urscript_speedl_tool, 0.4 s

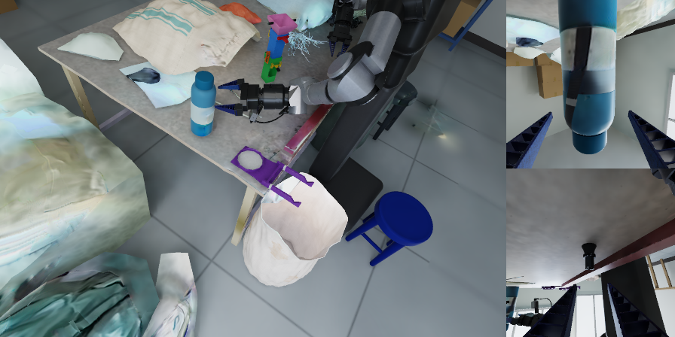R 573 783 1316, -7 72 -70, 99 -2 -12, 43. L -6 688 779, -97 25 3, -4 -1 -100, 102. Camera 868, 14 81 57, 99 -17 0

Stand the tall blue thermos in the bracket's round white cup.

speedl(in_tool([0.000, 0.000, 0.000, 0.00, 0.00, 0.00]), a=5) # right
rq_move(151) # right
speedl(in_tool([-0.001, -0.003, 0.096, 0.02, 0.01, -0.01]), a=5) # left
rq_move(1) # left
